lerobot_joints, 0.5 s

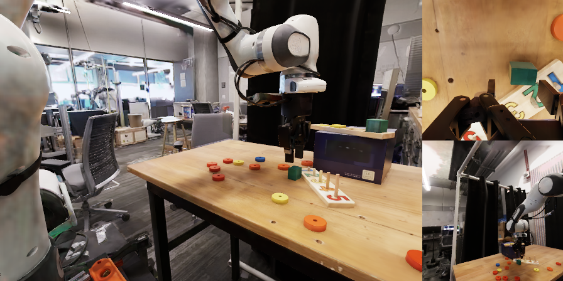R joints 19 18 -22 -116 7 131 79, 589 -28 66, -2 0 -100, 100 6 -2, 50. Camera 65 -305 231, 63 75 -20, 76 -65 -3
{"j1.pos": 18.7, "j2.pos": 17.5, "j3.pos": -22.3, "j4.pos": -116.2, "j5.pos": 7.0, "j6.pos": 131.2, "j7.pos": 78.8, "grip.pos": 60}

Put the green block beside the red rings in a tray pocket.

{"j1.pos": 18.7, "j2.pos": 19.5, "j3.pos": -22.2, "j4.pos": -114.5, "j5.pos": 7.8, "j6.pos": 131.8, "j7.pos": 81.0, "grip.pos": 60}
